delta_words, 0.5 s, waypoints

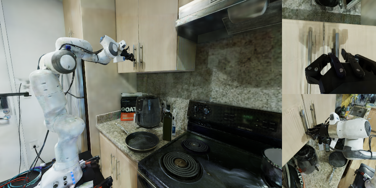R -76 -161 1154, 63 36 69, -74 0 67, 29. Camera 541, 0 15 99, 100 1 0

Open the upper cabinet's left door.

R right 4 up 7 away 3 tipaway 1 tipright 1 close 29
